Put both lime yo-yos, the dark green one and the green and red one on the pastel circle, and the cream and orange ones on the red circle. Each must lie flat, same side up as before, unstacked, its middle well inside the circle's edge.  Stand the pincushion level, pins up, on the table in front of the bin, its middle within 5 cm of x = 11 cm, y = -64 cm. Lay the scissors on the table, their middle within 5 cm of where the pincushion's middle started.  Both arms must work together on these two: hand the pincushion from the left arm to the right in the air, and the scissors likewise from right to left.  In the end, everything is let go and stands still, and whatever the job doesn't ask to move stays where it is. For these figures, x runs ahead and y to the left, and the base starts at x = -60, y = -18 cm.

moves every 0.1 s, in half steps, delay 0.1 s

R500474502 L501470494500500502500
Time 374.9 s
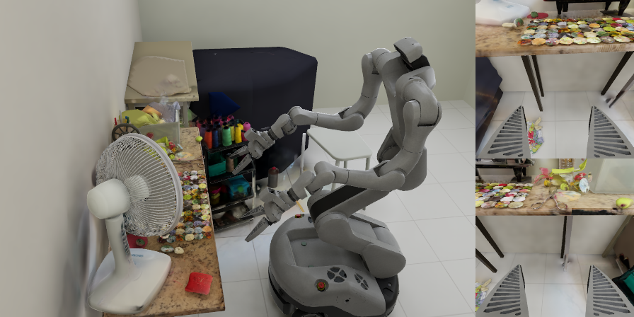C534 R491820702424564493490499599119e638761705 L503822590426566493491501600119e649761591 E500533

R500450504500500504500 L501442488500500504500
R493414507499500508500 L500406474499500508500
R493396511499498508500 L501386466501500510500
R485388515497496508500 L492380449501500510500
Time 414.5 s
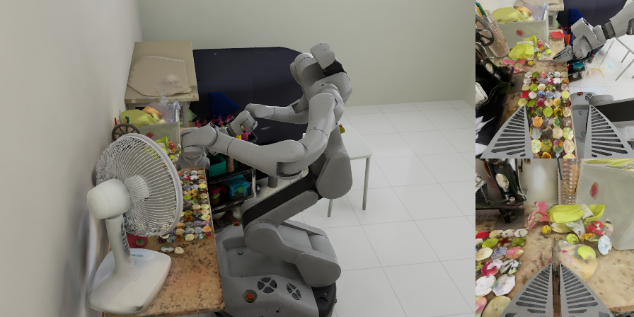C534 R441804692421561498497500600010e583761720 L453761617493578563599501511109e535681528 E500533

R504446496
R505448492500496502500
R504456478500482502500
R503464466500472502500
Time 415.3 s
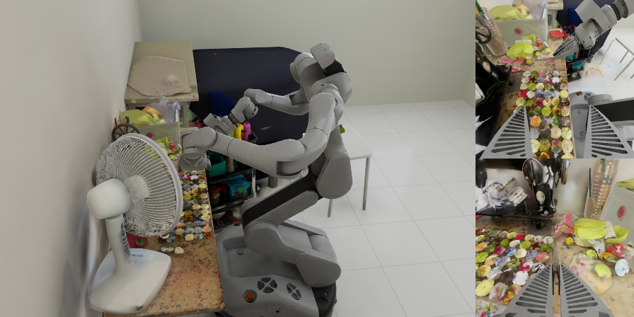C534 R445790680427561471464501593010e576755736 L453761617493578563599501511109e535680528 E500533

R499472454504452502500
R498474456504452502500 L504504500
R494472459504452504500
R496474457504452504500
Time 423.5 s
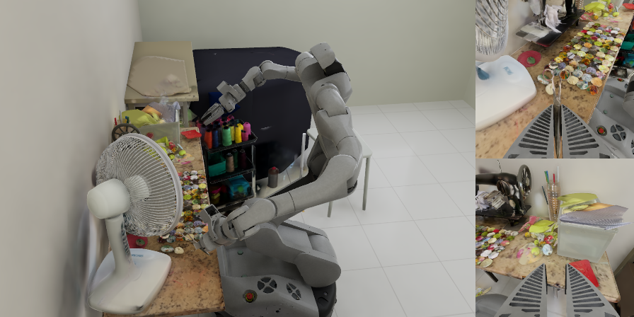C534 R457777740422558475469500595035e604736752 L464789523455578544572502569011e573691519 E500533

R500494518500508502500 L523532392502480498500
R497494508 L506516404502482502500
R498494502 L498518439502488502500e488538503
R498494502 L491522469502494502500
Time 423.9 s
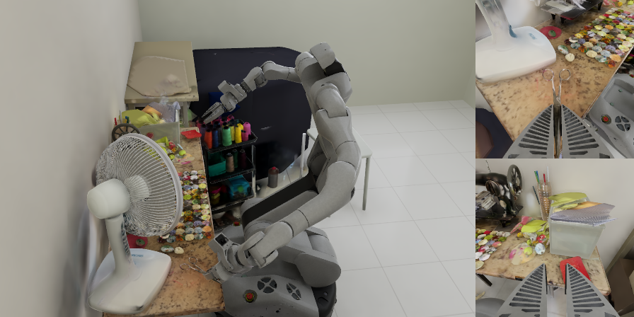C534 R457777742421557477472500596035e605737751 L468795504452578539564501577011e573698519 E500533

R498494502 L488532497
R498494502 L487536505
R498496500 L489534507
L492530503
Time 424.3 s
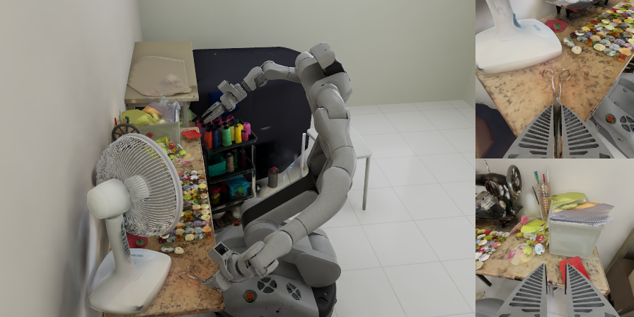C534 R457776742421557478472500596035e605737751 L467802504451578539563500578011e570703520 E500533

L494516501
L496504504
L500500502500500502518
L500500502500500502518
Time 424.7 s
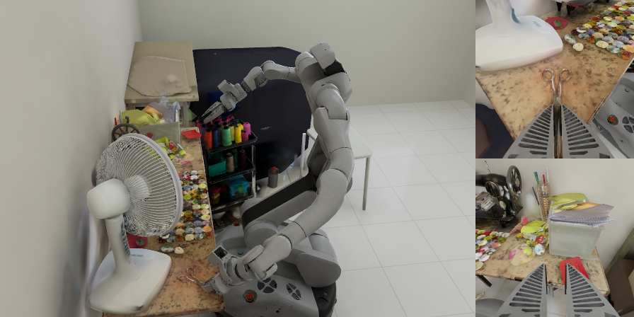C534 R457776742421557478473500596035e605737751 L467804503450578539563501578016e569705520 E500533

L500500504502500500512
L498500504
hold
hold
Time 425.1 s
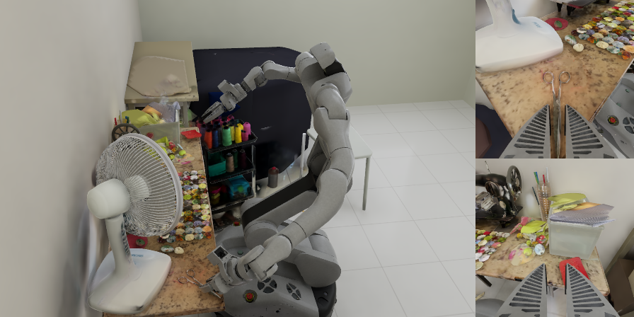C534 R457776743421557478473500596035e605737751 L466804504450577539563501578027e569705520 E500533

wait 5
L502476498
L504452496
L506448497498498500500
L510458501
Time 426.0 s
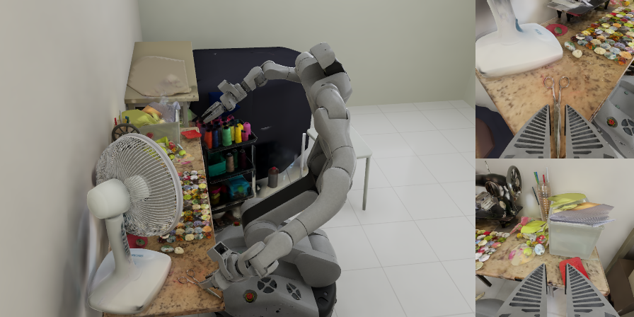C534 R457776743421557478473500596035e605737751 L466796504449576540562501578027e573701520 E500533

L503474532500488502525
L488478563503476506525
L493504610506468505514e618518504
L494518642508460503500e629560513
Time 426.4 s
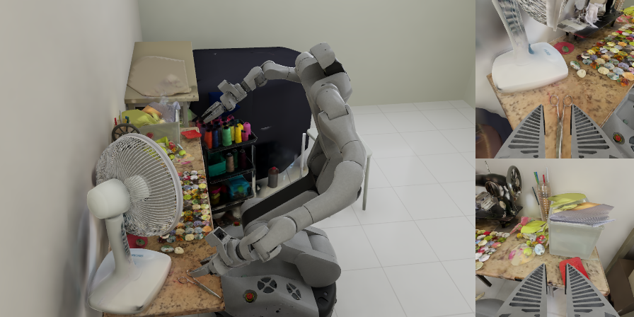C534 R457776742421557478473500596035e605737751 L458785512437571533551506586051e584699520 E500533

L496518654512456505500e616588524
L485502649511458511500e583602535
L466492637509462515500
L447482627508462517500
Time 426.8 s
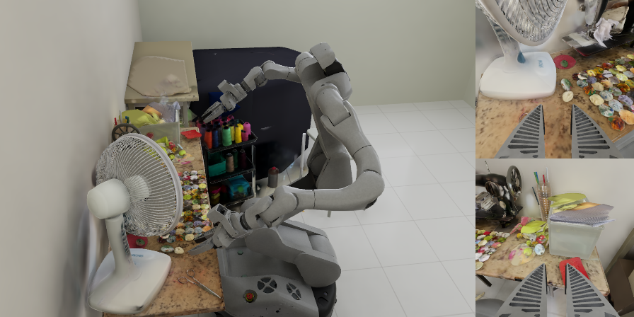C534 R457776742421557478473500596035e605737751 L454788539425565516523503597051e598715525 E500533

L425478601507472515500
L412480575505480513500
L400488536501488508500
L393498519499494506500
